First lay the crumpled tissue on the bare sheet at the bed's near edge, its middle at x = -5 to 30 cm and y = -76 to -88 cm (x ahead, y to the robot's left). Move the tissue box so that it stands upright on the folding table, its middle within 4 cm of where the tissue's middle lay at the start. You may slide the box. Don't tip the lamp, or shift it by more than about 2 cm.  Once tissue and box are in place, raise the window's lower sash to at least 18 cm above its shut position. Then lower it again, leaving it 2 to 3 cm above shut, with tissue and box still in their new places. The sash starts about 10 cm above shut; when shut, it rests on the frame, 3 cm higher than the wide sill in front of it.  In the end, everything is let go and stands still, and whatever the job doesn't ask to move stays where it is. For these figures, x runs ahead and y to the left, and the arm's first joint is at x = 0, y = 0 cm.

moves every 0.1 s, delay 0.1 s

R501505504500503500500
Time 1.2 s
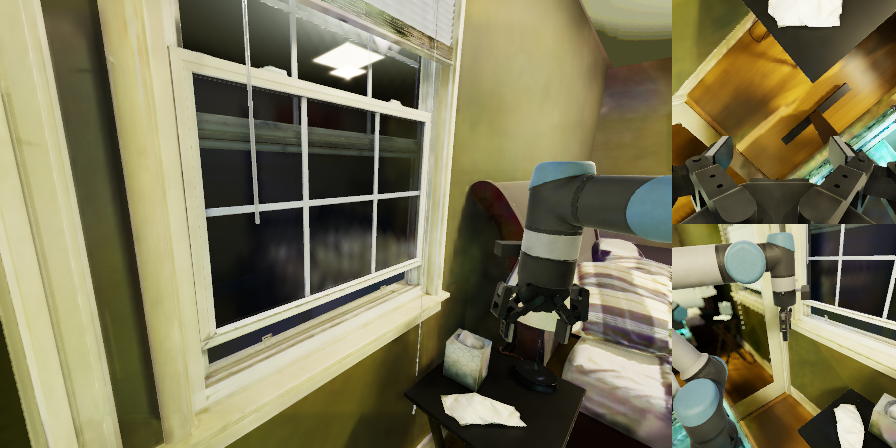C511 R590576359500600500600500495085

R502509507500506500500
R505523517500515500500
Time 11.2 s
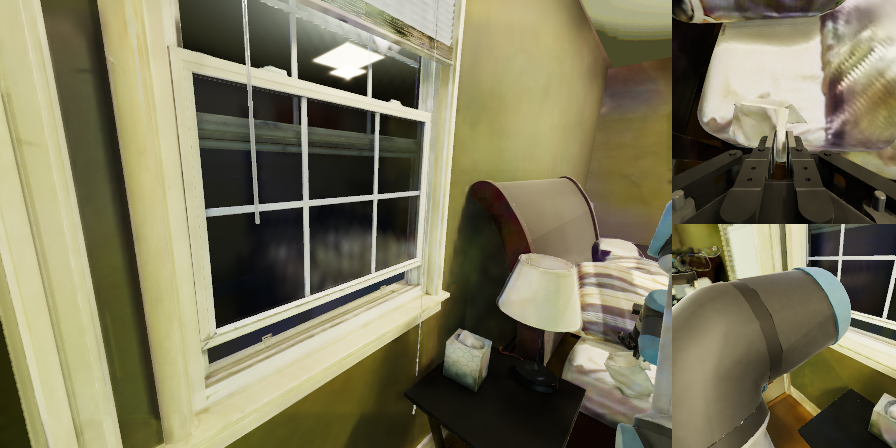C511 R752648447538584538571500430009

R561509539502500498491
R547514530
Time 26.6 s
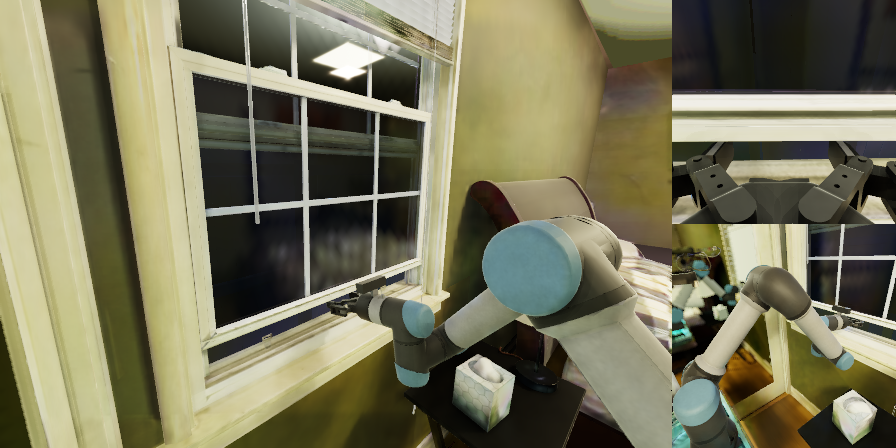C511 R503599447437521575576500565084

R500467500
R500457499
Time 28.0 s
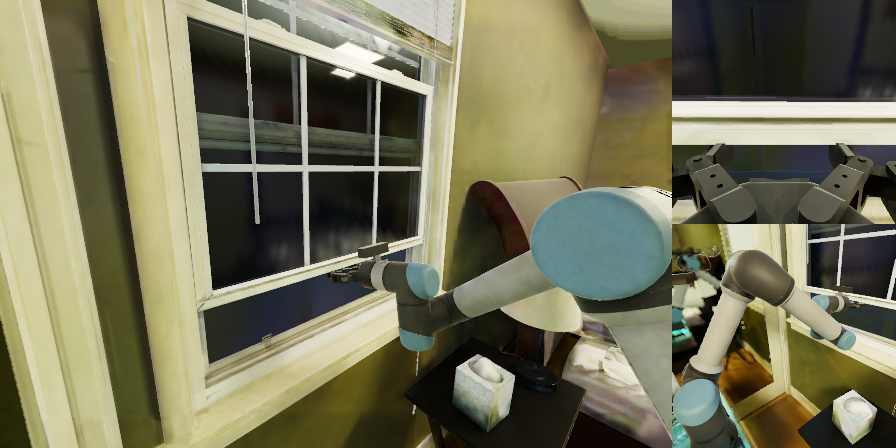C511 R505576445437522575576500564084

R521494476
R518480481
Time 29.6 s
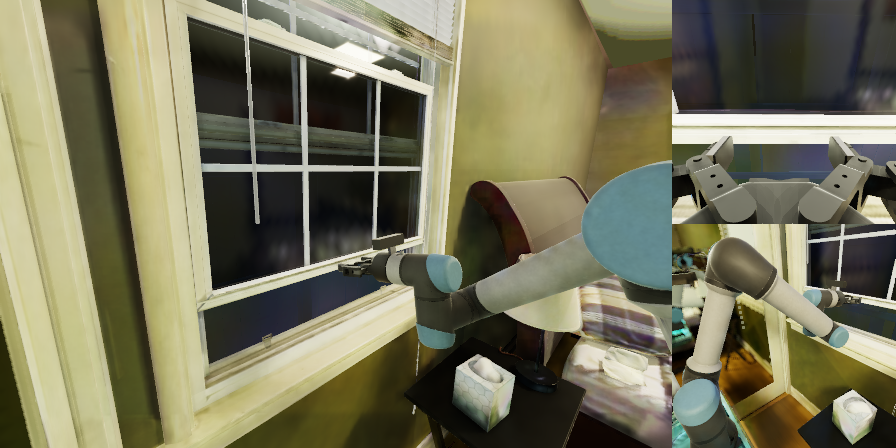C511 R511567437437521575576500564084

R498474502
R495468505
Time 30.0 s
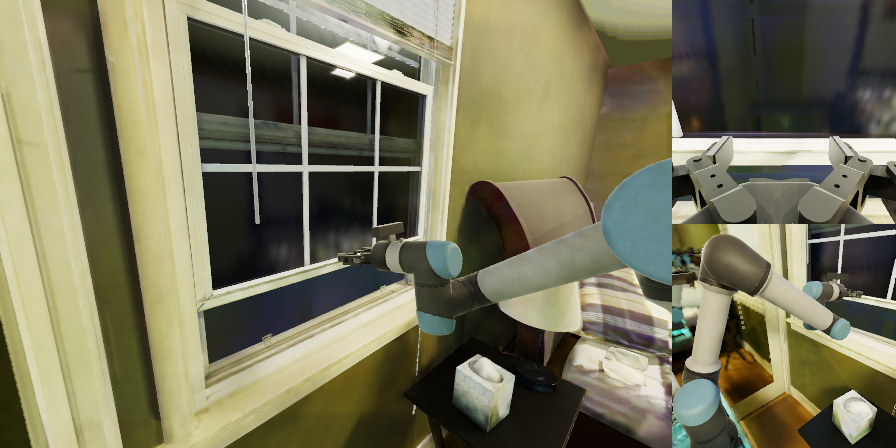C511 R511559439437521575577500564084

R483505518
R489515511
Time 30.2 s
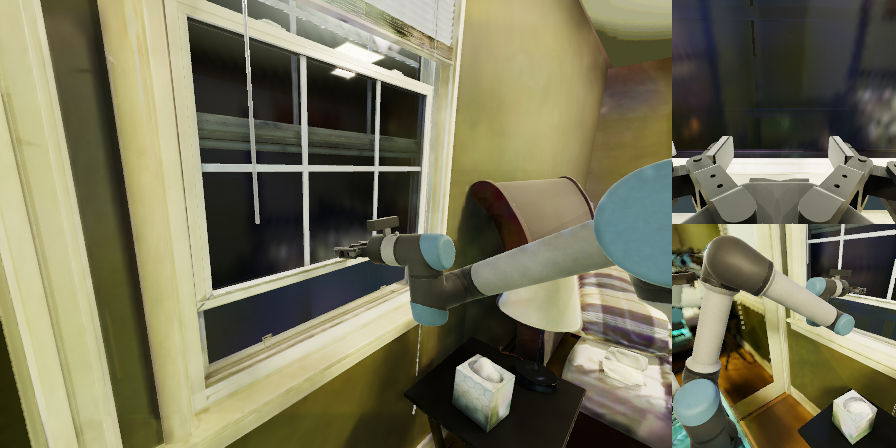C511 R508557443437521575577499564084

R495526503
R497530502
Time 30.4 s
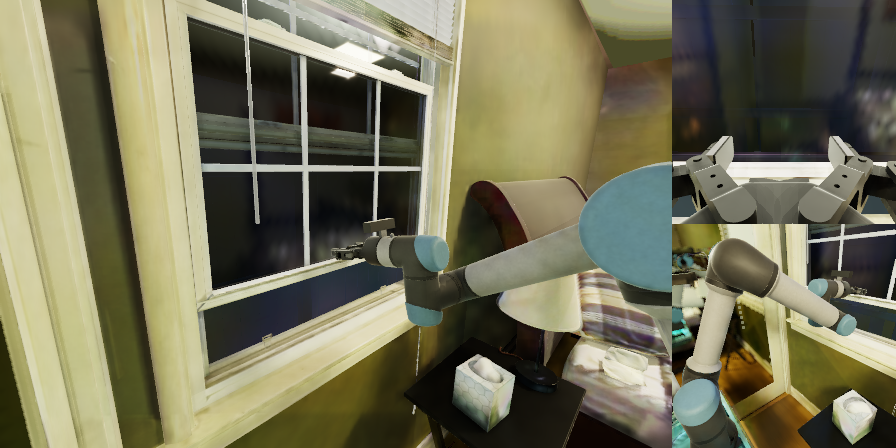C511 R506559444437521575577499564084

R498539500
R498547500
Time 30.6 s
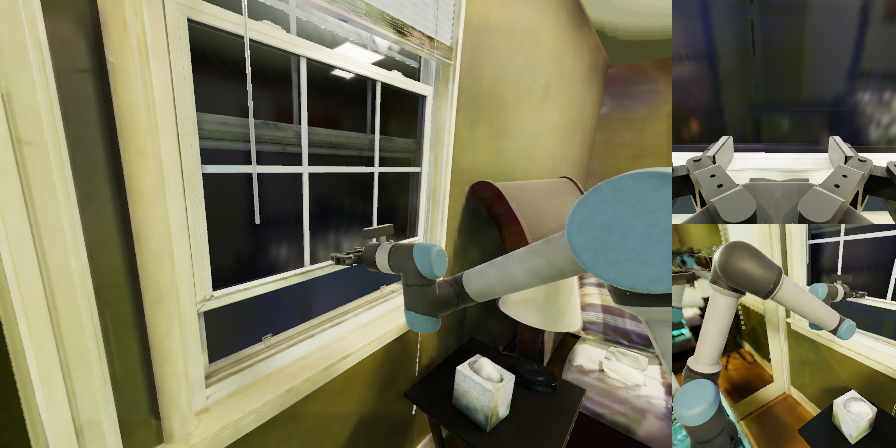C511 R506563444437520575577499564084

R498555500
R498557501
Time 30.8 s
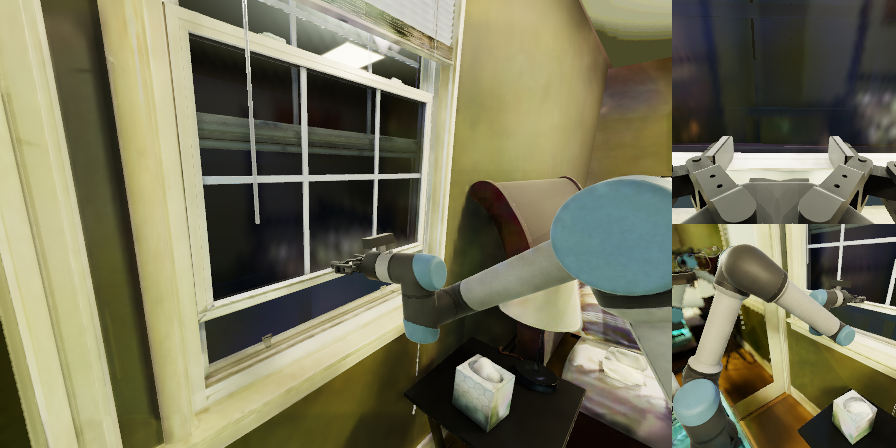C511 R506570444437519575577499564084

R499559500
R499560500
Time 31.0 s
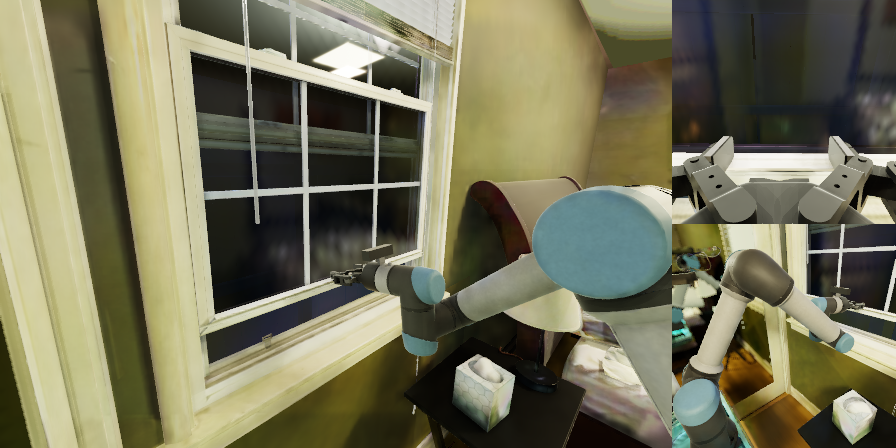C511 R506577444437519575576499564084

R500560500497500499500
R499560500497500499500
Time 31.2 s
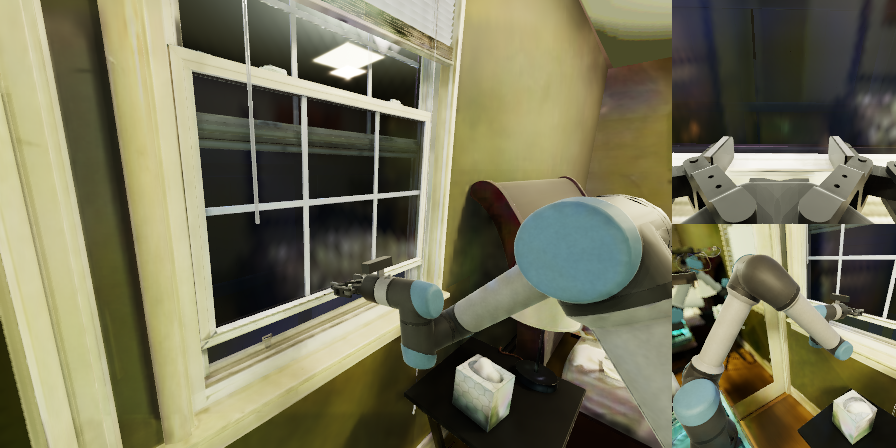C511 R506585444437518575576499564084

R500555500497500499500
R500551500
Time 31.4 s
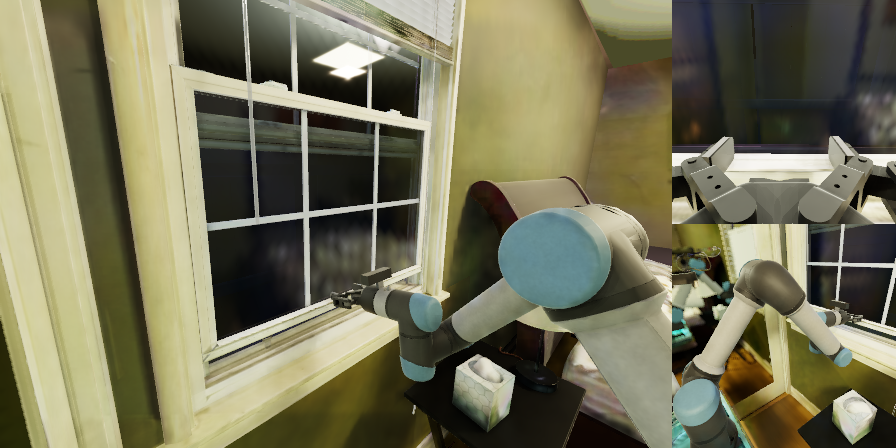C511 R506593444437518575576500565084

R500539500
R500533500
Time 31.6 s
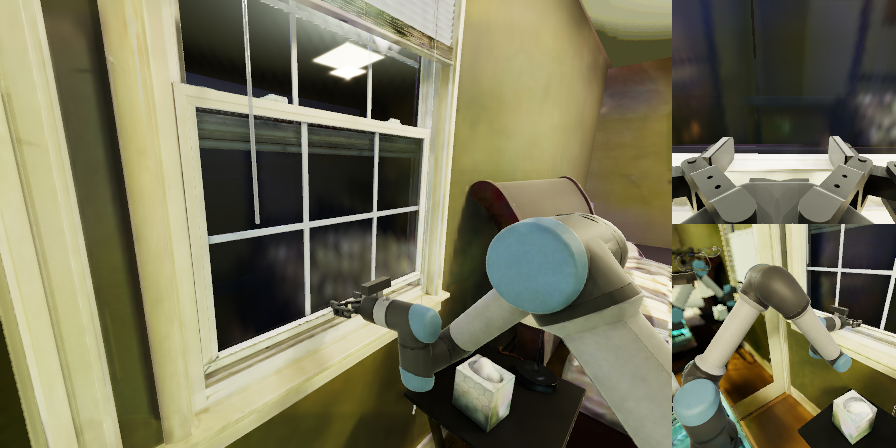C511 R506600444437519575576500565084

R500522500
R500517500
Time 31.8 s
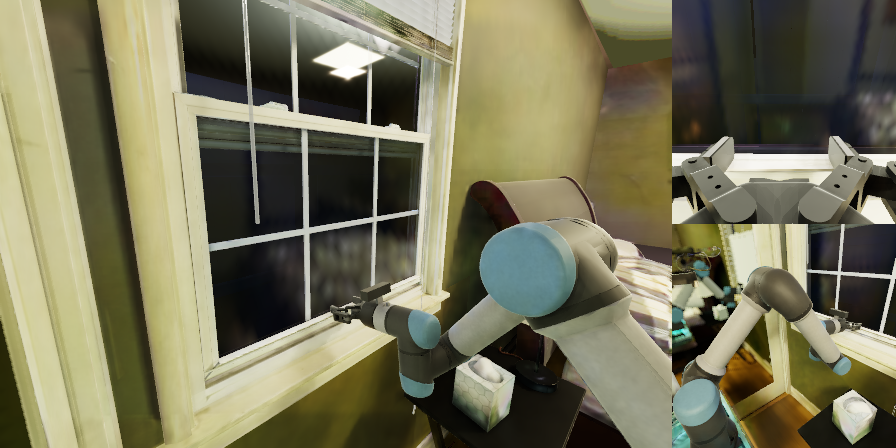C511 R506603444437519575576500565084

R500505500
R501498499
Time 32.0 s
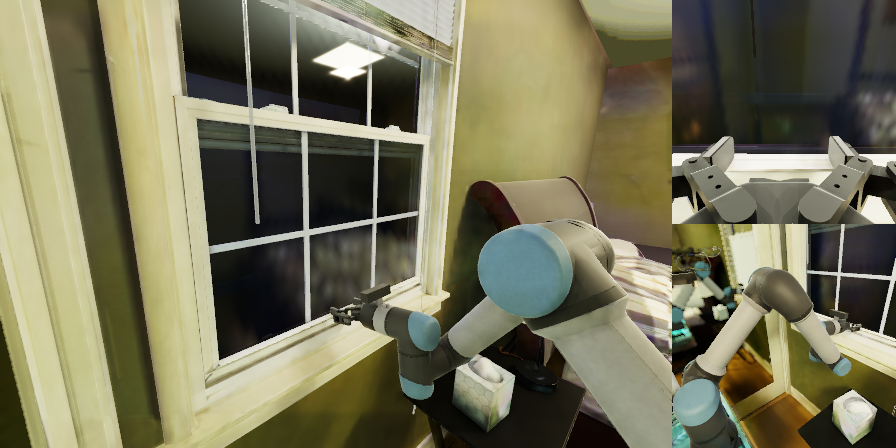C511 R506604444437519575576500565084

R504489495
R507483492
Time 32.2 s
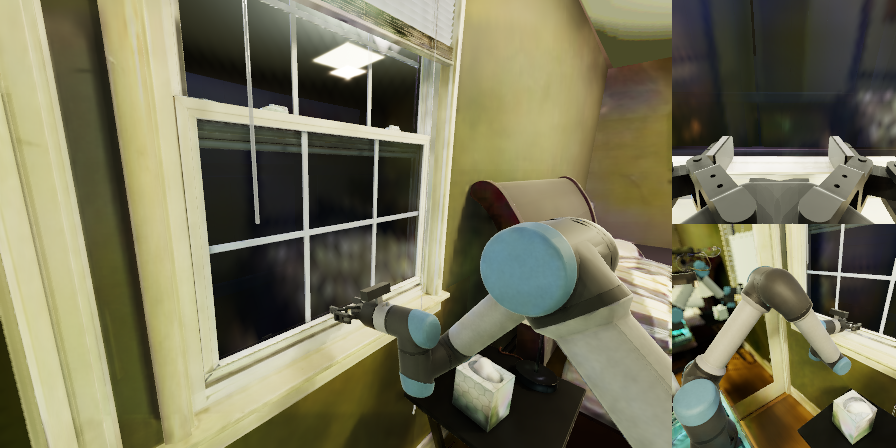C511 R506602444437520575576500565084

R517486480
R526492469
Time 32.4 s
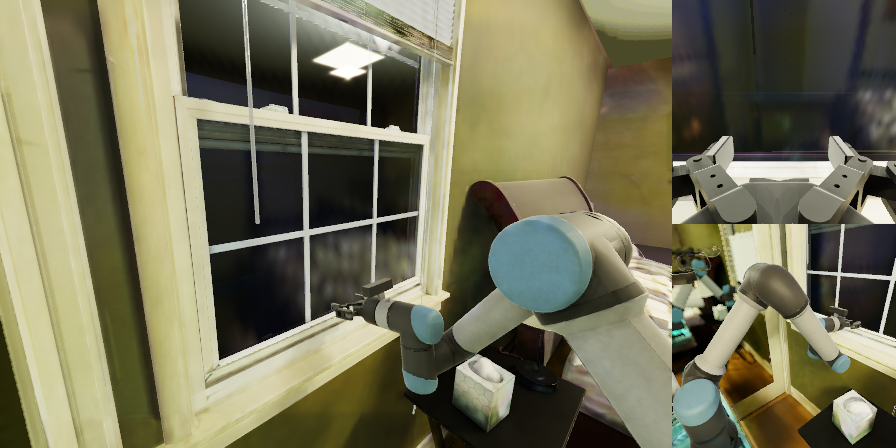C511 R507599442437521575576500564084

R534497459
R536496457
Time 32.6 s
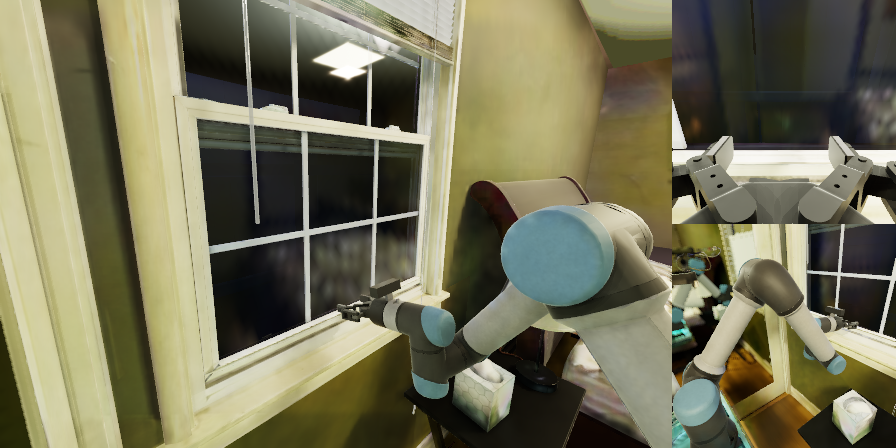C511 R513598436437521575576500564084

R528497467
R519497477
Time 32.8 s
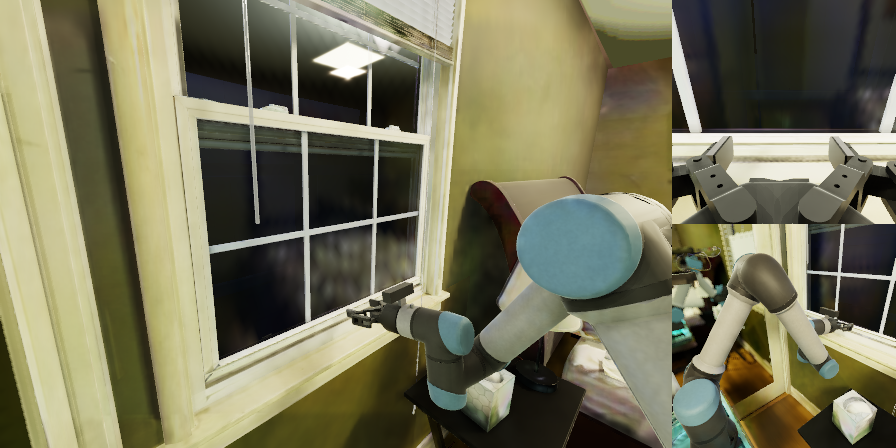C511 R519597429437521575576500564084

R507498491
R503499496
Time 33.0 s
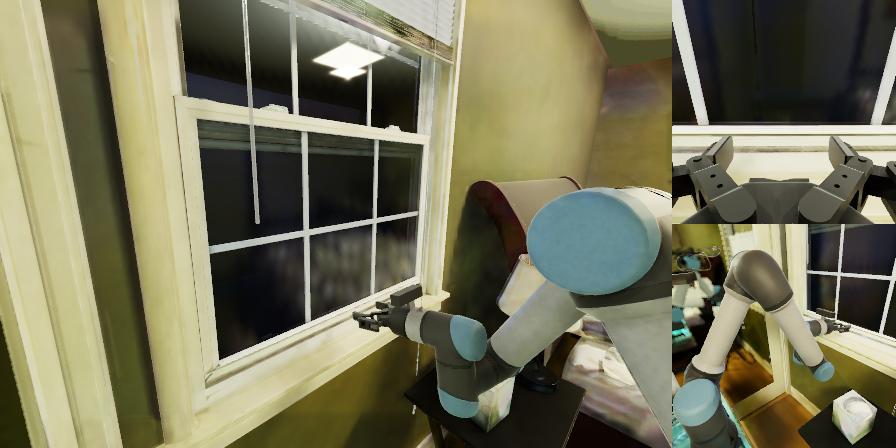C511 R522597425437521575576500564084

hold
hold
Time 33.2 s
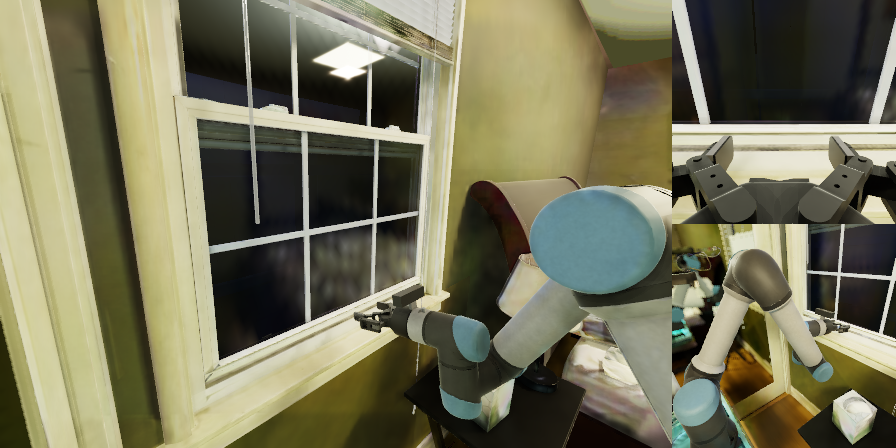C511 R522596425437521575576500564084

hold
hold
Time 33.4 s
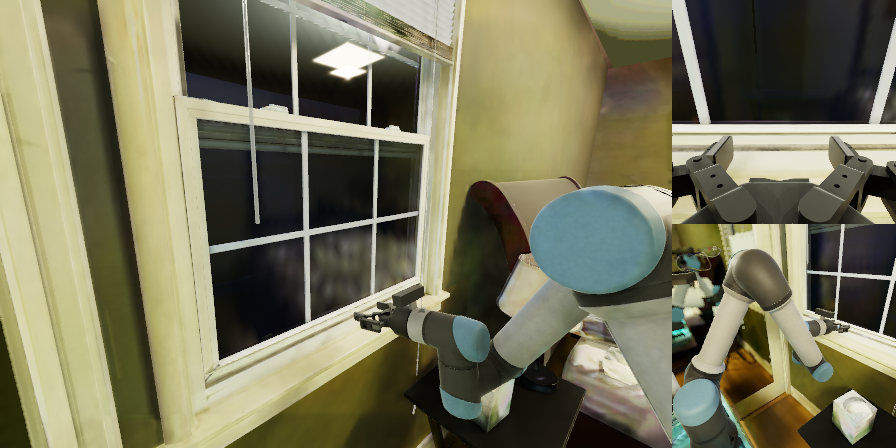C511 R522596425437521575576500564084

hold
hold
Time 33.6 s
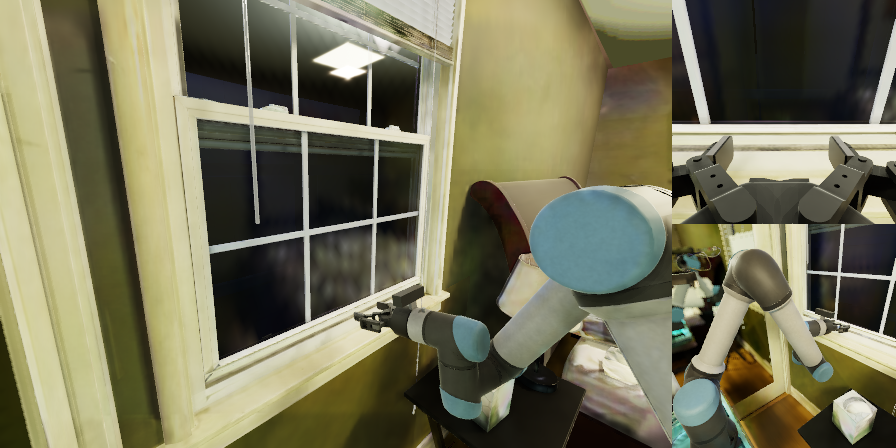C511 R522596425437521575576500564084

hold
hold
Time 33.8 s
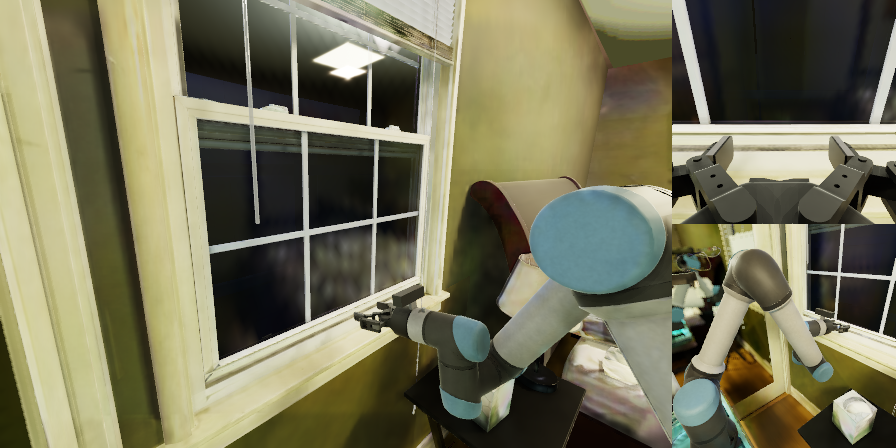C511 R522596425437521575576500564084

hold
hold
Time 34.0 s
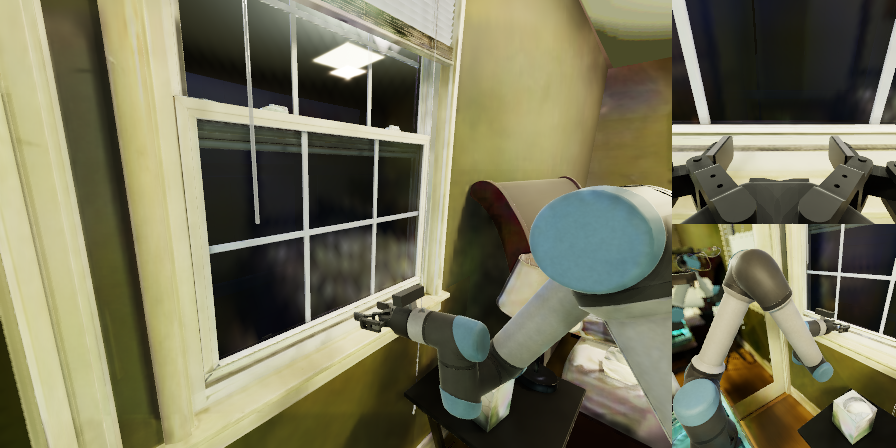C511 R522596425437521575576500564084

hold
hold
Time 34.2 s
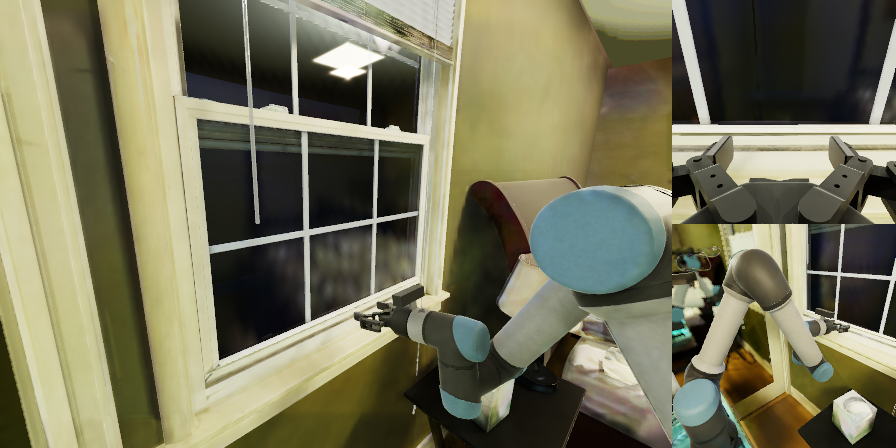C511 R522596425437521575576500564084

done
